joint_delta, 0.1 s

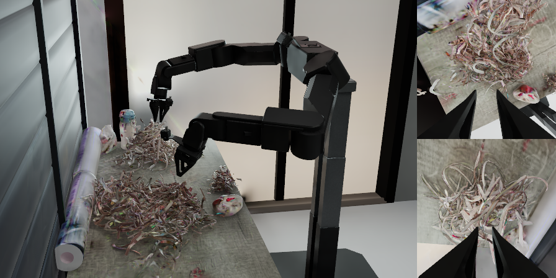R joints -81 37 90 -55 15 70 -19, 568 -318 179, 14 17 -98, 91 37 19, 24. L joints 55 -60 -57 88 74 -1 -69, 501 363 227, 34 -16 -93, -39 -92 1, 35. Camera 572 1780 848, -10 -93 -34, -99 11 0

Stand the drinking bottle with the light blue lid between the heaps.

R496498502502504500499501 L500500500500500500500501
